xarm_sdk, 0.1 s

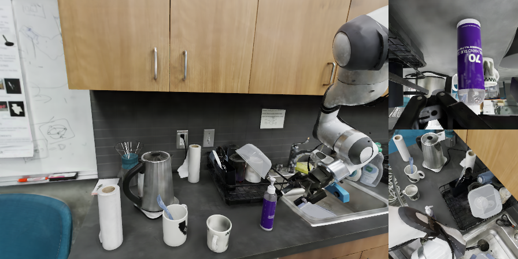R 367 -160 135, 38 69 -61, -87 49 1, 74. Camera 65 506 549, 79 -55 -25, -56 -82 4
arm.set_servo_cartesian([367.0, -160.5, 135.1, 179.0, 52.5, -120.2])
arm.set_gripper_position(711)

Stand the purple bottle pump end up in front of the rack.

arm.set_servo_cartesian([363.1, -168.0, 174.7, 179.2, 54.5, -121.2])
arm.set_gripper_position(717)
